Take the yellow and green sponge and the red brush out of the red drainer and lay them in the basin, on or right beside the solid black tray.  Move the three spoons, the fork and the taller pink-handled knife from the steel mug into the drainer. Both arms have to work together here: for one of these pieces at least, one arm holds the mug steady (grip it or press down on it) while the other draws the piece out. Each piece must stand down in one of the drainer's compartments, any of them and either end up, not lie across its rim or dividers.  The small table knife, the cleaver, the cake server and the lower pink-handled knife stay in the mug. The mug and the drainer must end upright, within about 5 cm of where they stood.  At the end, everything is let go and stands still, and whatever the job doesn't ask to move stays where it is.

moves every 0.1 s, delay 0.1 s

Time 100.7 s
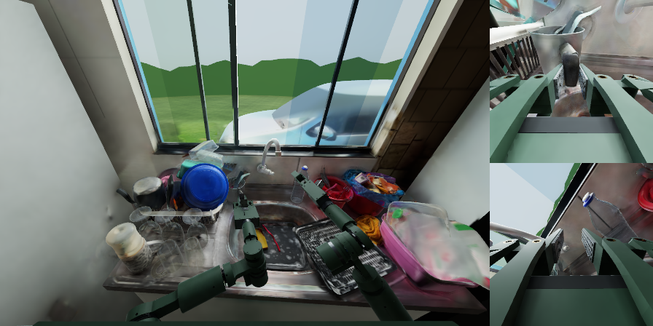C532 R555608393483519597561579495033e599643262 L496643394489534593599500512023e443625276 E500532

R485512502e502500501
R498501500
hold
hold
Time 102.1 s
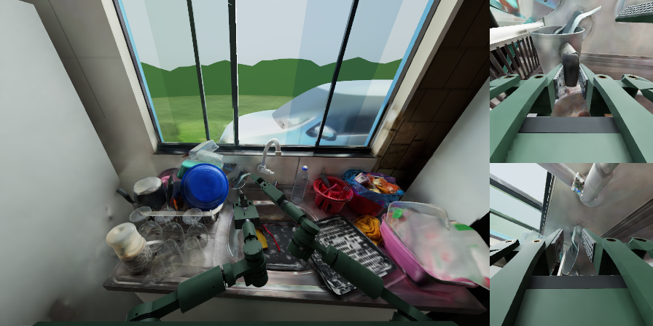C532 R510622409450510586545588516033e605634280 L496643394489534593599500512023e443625276 E500532

R496505504e501497504
hold
hold
hold
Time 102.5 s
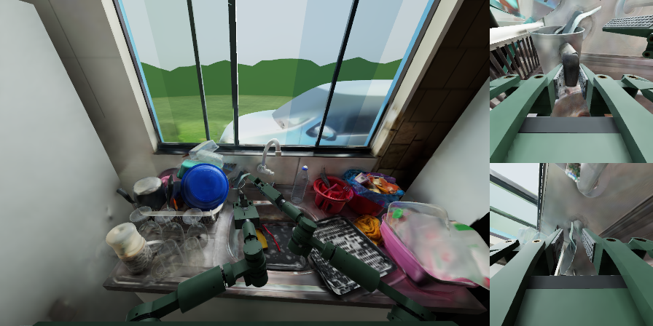C532 R509624410448510585545588517033e605632283 L496643394489534593599500512023e443625276 E500532

hold
R497500505
R494501509
R493501510
R493501511
R494501511
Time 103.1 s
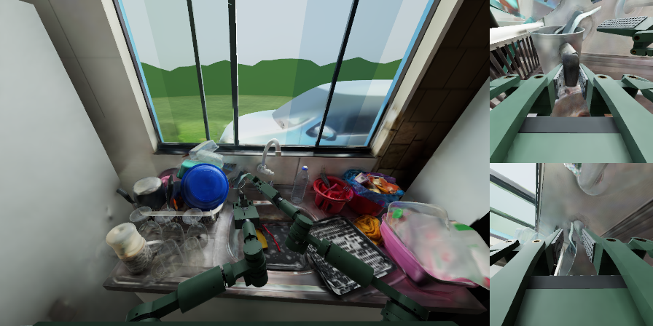C532 R506624414448510585545588517033e601631285 L496643394489534593599500512023e443625276 E500532

R494500510
R494501511
R493501511
R496500506500501500495
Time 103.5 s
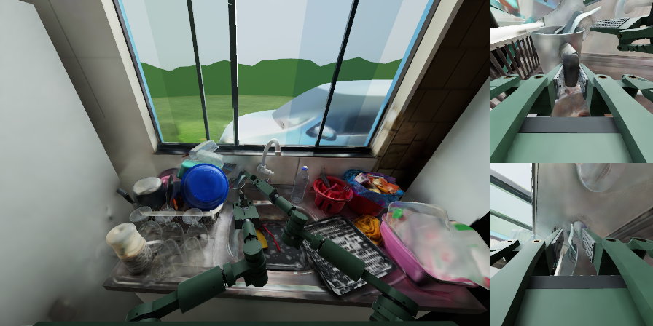C532 R503625419448510585545588517033e597629287 L496643394489534593599500512023e443625276 E500532

R499500501500501500495
R500500500500500500495
R500500500500500500491
R500500500499500500495
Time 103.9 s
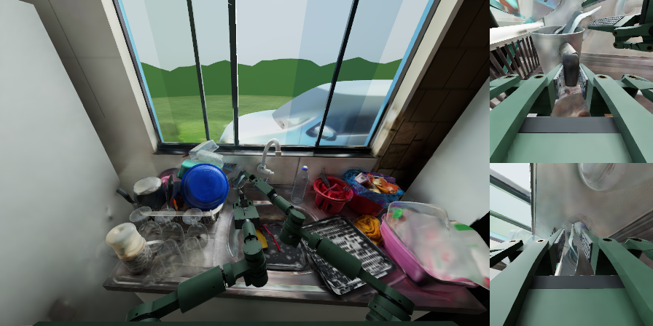C532 R503625420449510585545588517025e595629287 L496643394489534593599500512023e443625276 E500532

R500500500499500500491
R500500500501500500491
R500501500500500500495
R500501500499500500493
